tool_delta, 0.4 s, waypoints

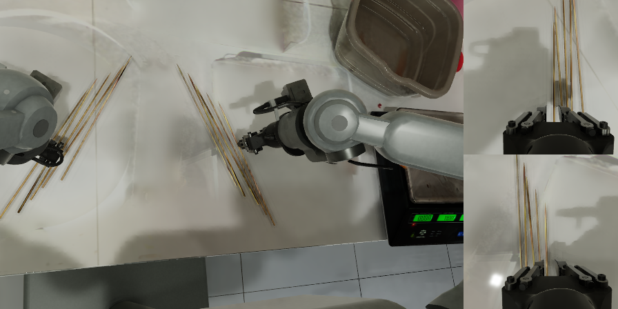R 348 814 280, -9 98 16, 90 1 44, 20. L -42 813 220, 8 98 15, 91 -1 -42, 21. Camera 841, 35 89 28, 93 -37 0

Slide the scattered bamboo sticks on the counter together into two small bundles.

R497501519500500500499 L497499520500500500499
